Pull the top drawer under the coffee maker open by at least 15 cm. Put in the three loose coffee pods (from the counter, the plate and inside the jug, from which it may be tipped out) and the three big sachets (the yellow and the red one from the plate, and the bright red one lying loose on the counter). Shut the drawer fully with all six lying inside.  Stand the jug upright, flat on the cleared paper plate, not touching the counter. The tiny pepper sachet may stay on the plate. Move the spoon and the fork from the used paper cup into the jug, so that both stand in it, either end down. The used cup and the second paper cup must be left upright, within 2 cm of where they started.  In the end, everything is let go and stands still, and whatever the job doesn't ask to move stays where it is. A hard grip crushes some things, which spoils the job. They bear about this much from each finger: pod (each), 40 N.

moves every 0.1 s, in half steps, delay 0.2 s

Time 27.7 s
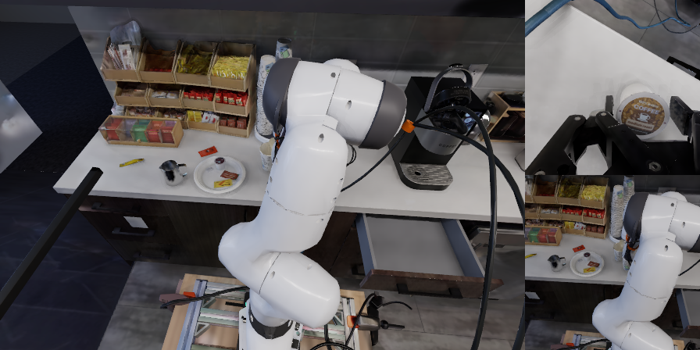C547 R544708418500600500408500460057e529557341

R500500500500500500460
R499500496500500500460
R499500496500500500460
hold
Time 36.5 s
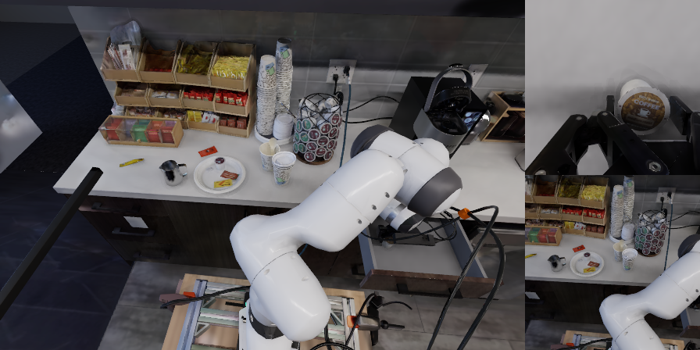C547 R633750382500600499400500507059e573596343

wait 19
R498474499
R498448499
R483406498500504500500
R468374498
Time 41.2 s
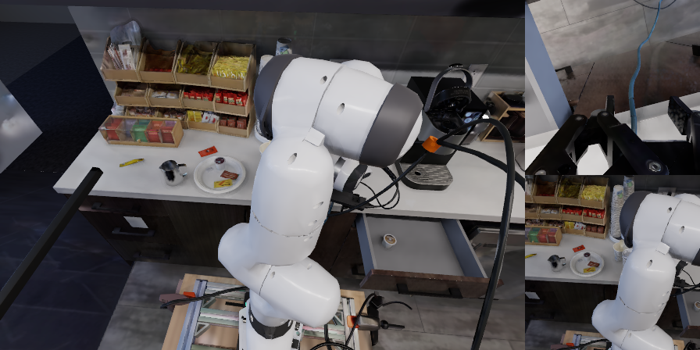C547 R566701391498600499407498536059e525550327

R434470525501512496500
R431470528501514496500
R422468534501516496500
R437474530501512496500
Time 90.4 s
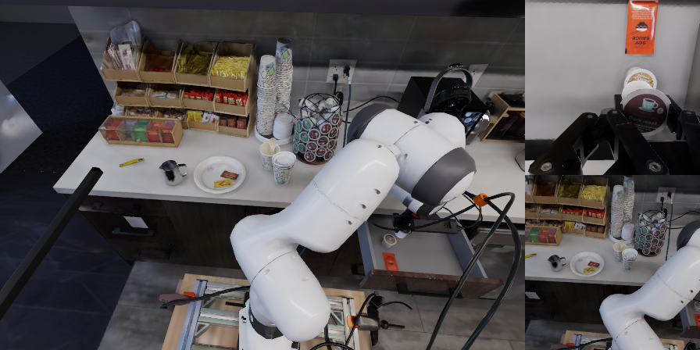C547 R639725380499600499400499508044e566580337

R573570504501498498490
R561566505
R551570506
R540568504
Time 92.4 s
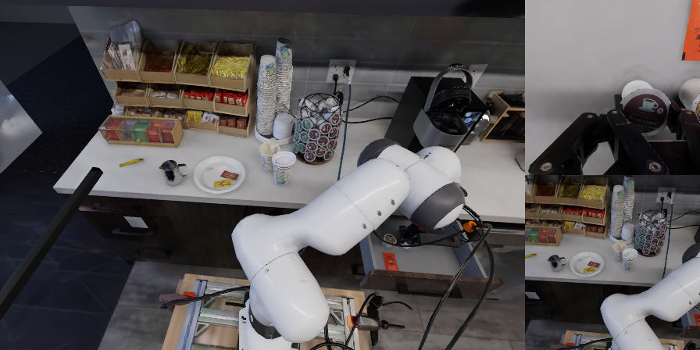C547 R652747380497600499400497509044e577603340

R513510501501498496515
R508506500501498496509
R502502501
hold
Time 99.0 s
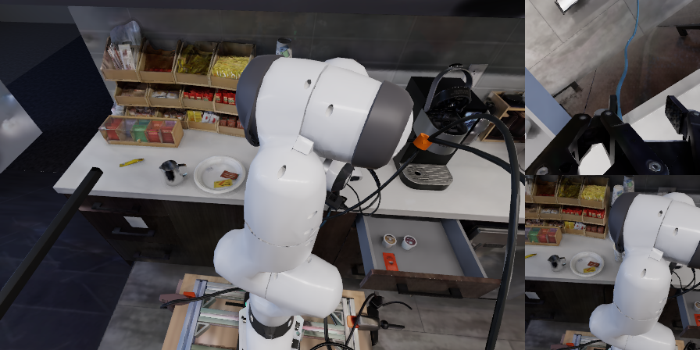C547 R556699391498600501424498565054e520548323

R433474531497512497500
R432476533497512497500
R422476536497514497500
R436478532499510496500
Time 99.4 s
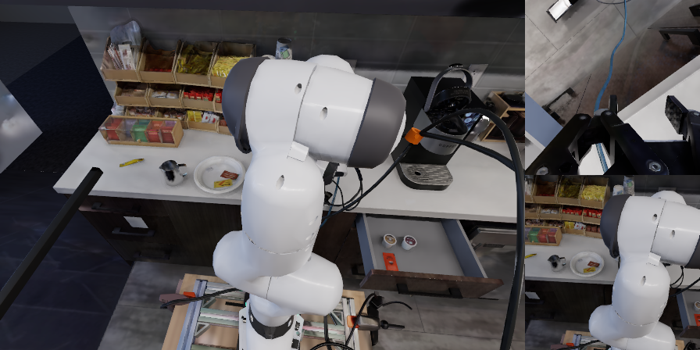C547 R544697394498600501428498570054e516547320

R434478535499510496500
R431478536497512497500
R421478540497514497500
R435480537497510497500
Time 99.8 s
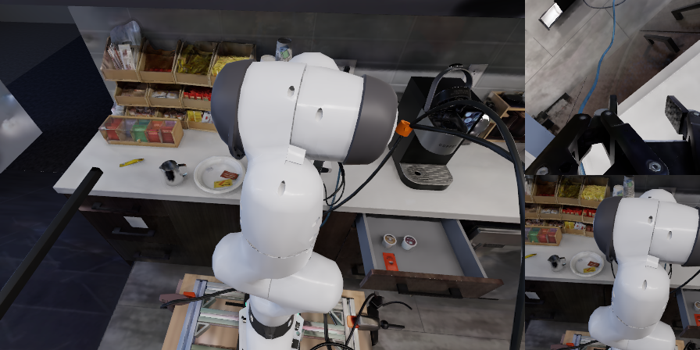C547 R533695398498600501432498573054e513546319

R433480544497514497500
R432482548497516497500
R421482555497520497500
R434484549497516497500
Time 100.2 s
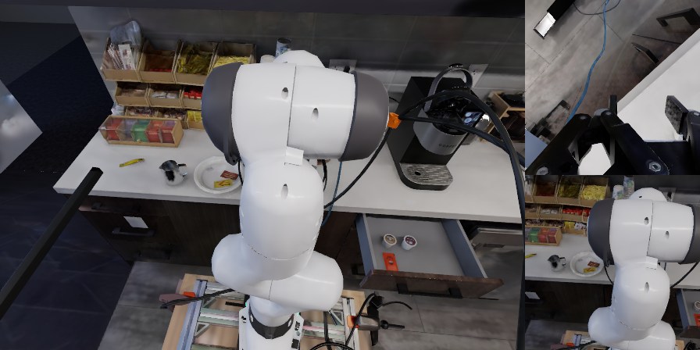C547 R523694400498600501436498577054e511546319

R431488552497516497495
R427490555497518497495
R418494560497520497500
R429496555497518497500
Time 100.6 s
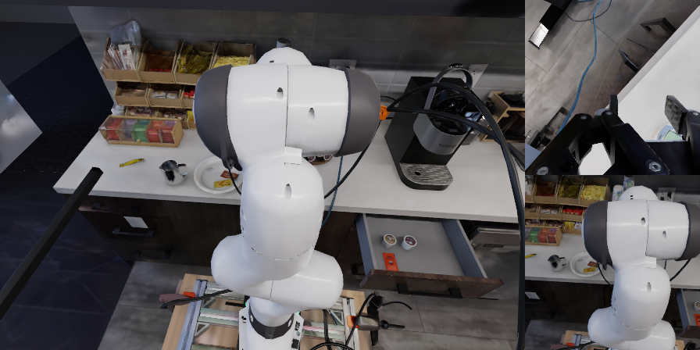C547 R511692405498600501443498582051e509546319

R426500558495518497500
R424500560495518497500
R415500564496520499500
R426502560498516499500
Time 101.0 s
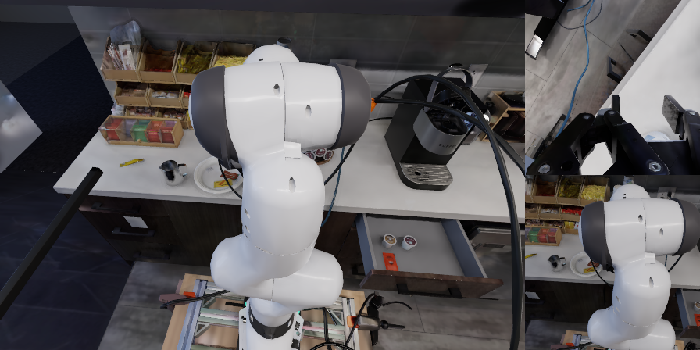C547 R500691409499600502451498587049e507547322

R424502558498516499500
R420504561495516497500
R411502563495518497500
R424502560495516497500
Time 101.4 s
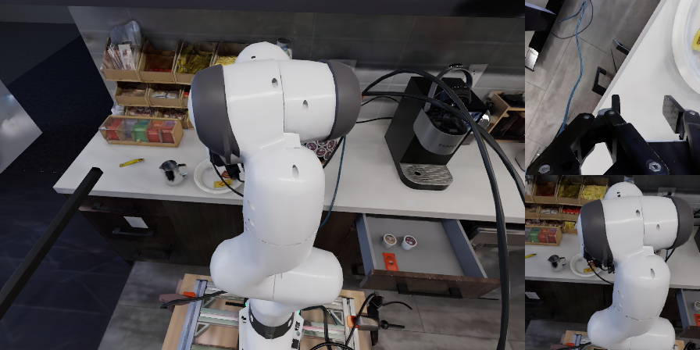C547 R490691413498600502458498590049e506548325

R420504561497516497500
R419506563497516497500
R409506566497518497500
R422506559498516499500
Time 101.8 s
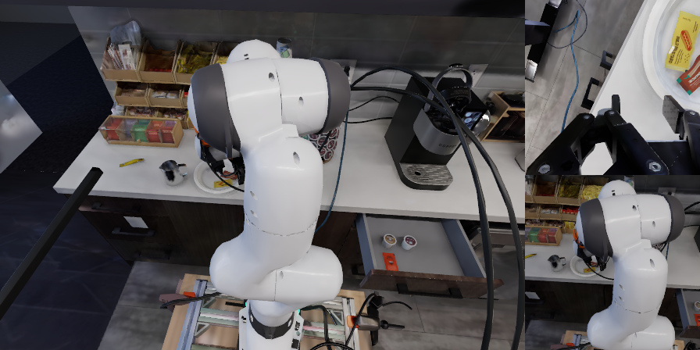C547 R478690418499600501465498594049e505550331

R428514557498514499500
R439520554497514497500
R445524553497512497500
R450524549497512497500
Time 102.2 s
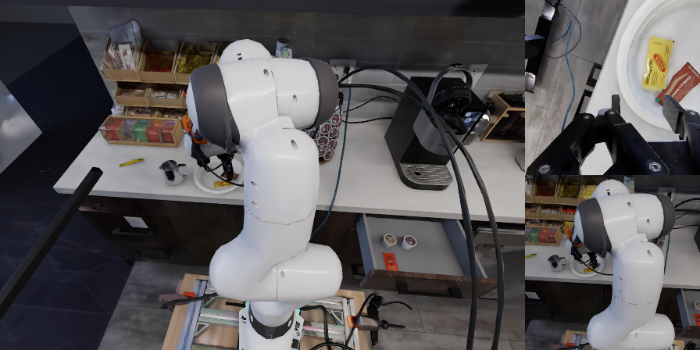C547 R468691422498600501471498596049e503552336

R458522546497510497500
R467516543497508497500
R479518538499506496500
R488520534499504496500
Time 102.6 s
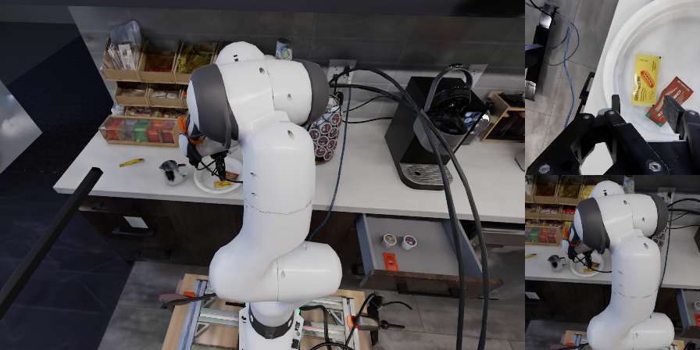C547 R460694425498600501476499597049e501555341

R493522531
R493524531
R492524533
R490522533
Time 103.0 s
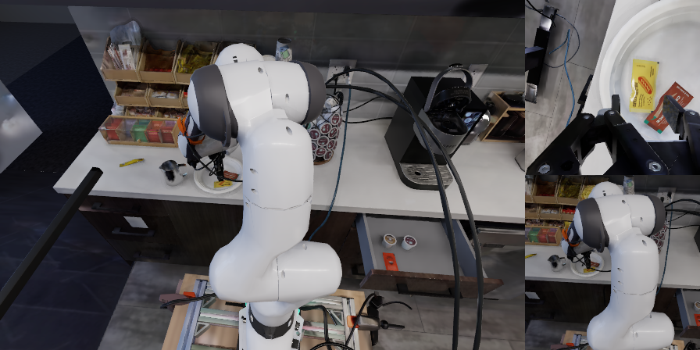C547 R459696426498600500477500597049e501556344

R490516533
R490512533
R490508533
R490506533
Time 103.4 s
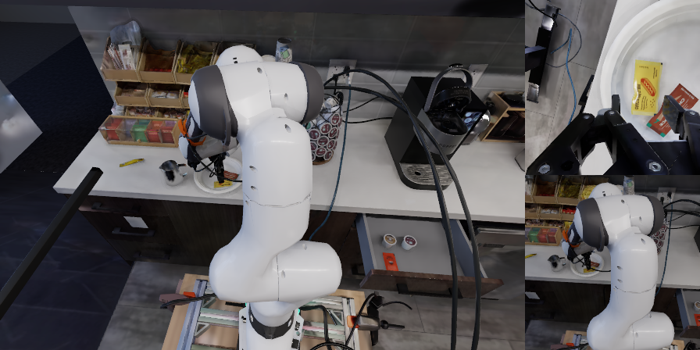C547 R459698426499600498477501597049e500557346

R490506533
R491506529
R493506522
R497504513
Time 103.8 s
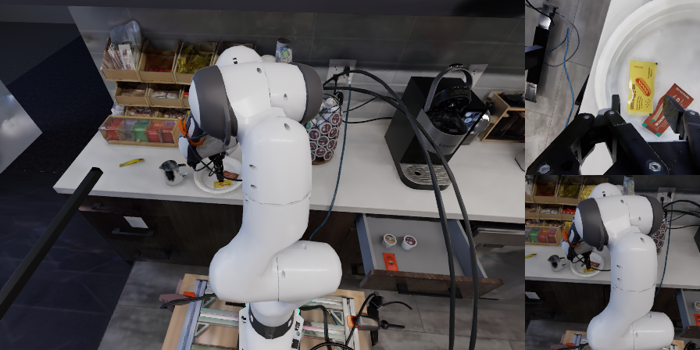C547 R458698428499600500478500598049e500558347

R499502504
hold
R503496495
R503494495
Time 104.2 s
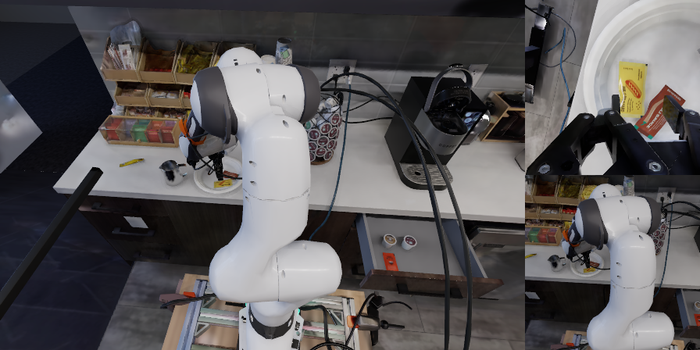C547 R458700431499600500478500598049e500560349

R503494495
R503494495
R503494495
R503494495
R503494495
R503496495
R502496493
R502498493
R502500493
R502500493
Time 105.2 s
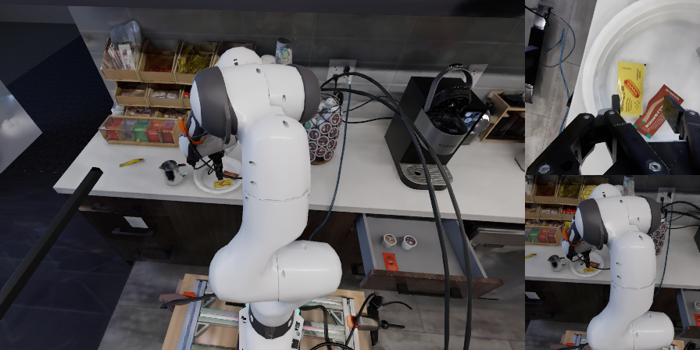C547 R457699431499600501478499598049e500560349

R502500493
R501500496
hold
hold
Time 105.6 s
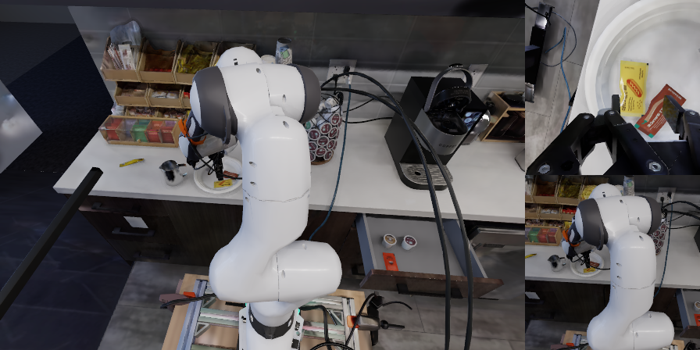C547 R458699430500600500478500598049e500559349

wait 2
R498522500500496500500
R498540500
R498550500500494500500
R497556505500494500500
R495558512
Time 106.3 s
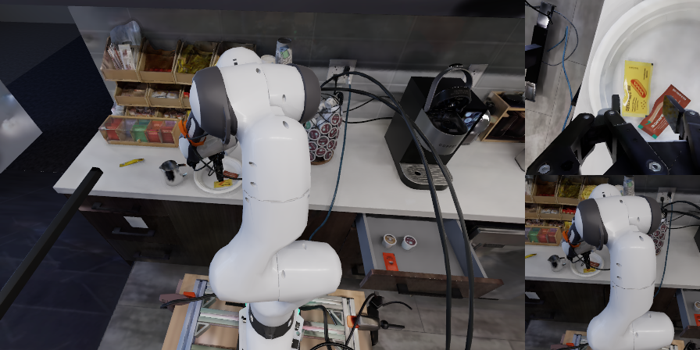C547 R458700429500600499478501597049e500560349

R493552514
R492546518
R490540519
R491536521
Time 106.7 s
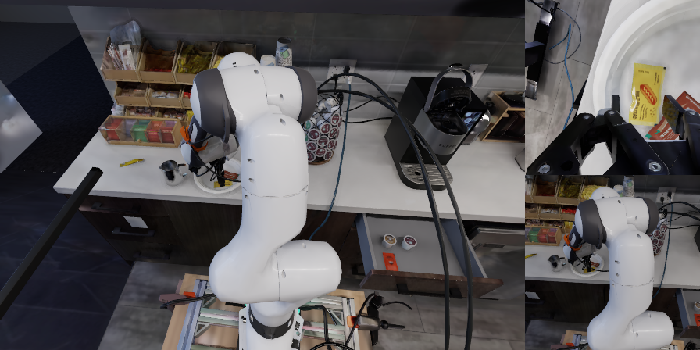C547 R459706427501600498476502597049e499562351

R491536521
R491536523
R489534523
R489528523
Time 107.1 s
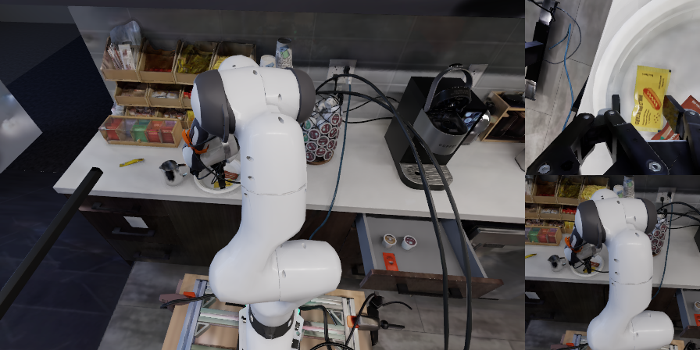C547 R459709427501600498475502597049e499563353

R489524521
R489520523
R489518523
R489518523
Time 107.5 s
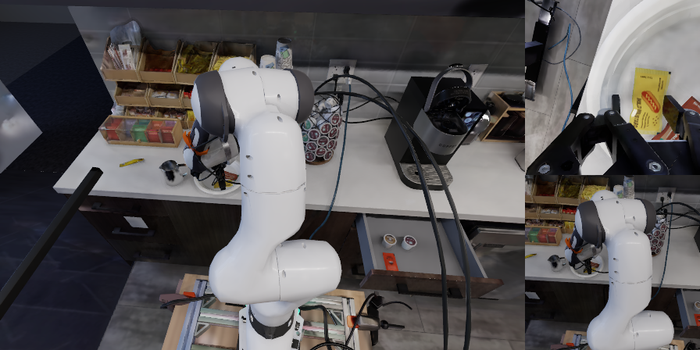C547 R459711427501600498475502597049e499564354

R489518523
R490518519
R493514512
R496508507502500501460
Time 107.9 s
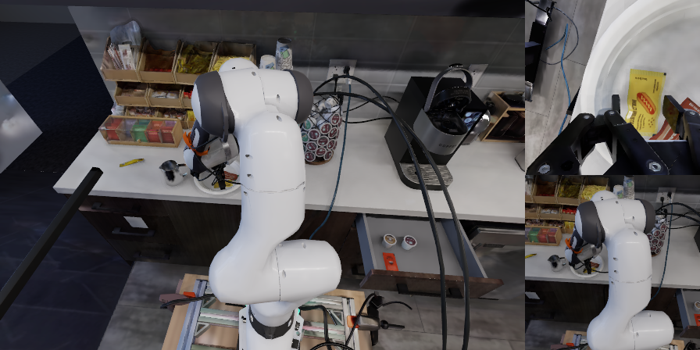C547 R458712428501600499475501597049e498565355

R499500504502500501460
R501500498500500500460
R502502493500500500462
R502502493500500500465
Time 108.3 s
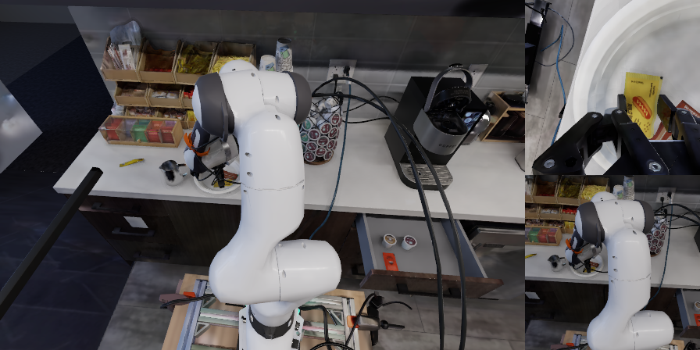C547 R457713430500600500475500597037e498566357

R502502493500500500465
R502502493500500500465
R502502493
R502502493
R502502493
R502502493
R502502493
R502502493
R502502493
R502502493
R502502493
R502502493
R502502493
R502502493
R504476493
R504450493
R536424479498494500490
R569402462498488500490
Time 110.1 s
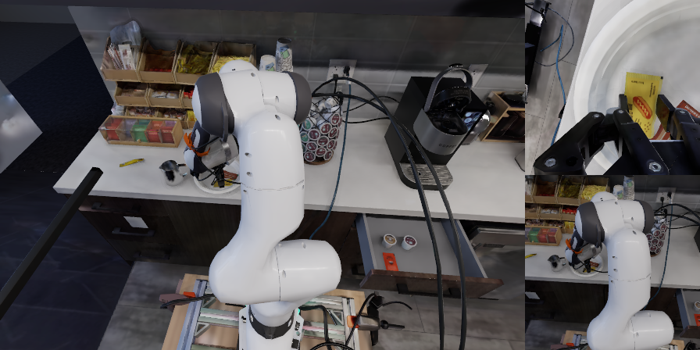C547 R457712431500600500475499597035e498566356

R594412446496484501490
R606432437496482501490
R606454428496482499490
R577470438496486501490
